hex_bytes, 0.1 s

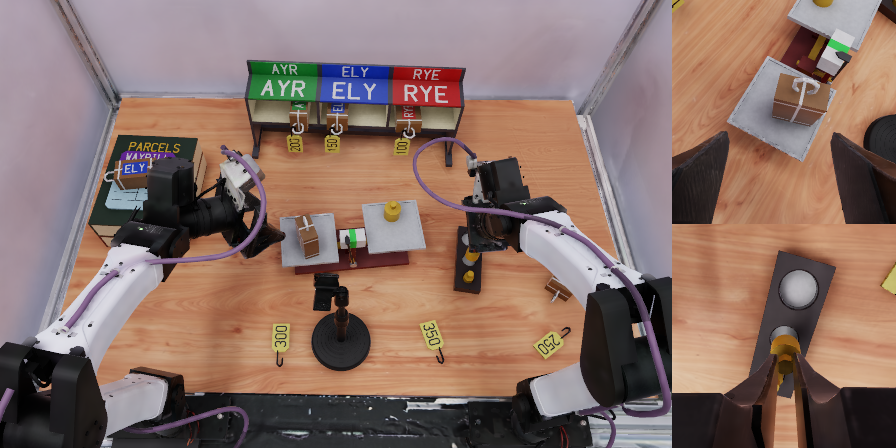R 264 883 474, -5 88 48, 100 0 9, 13. L -119 780 467, 79 41 46, 54 -8 -84, 74. Camera 965, 0 86 50, 100 0 0

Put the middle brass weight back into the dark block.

7FE7FD81C7FF8107FFFFF800800800800800800316
